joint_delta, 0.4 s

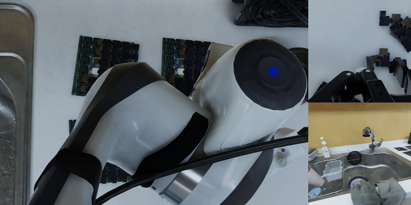R joints -25 31 -9 -101 6 131 -66, 557 -357 16, -1 -1 -100, -49 87 0, 32. Camera 453 -208 699, 23 -13 -97, -3 -99 12

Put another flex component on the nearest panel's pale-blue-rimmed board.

R496500504503505494495470
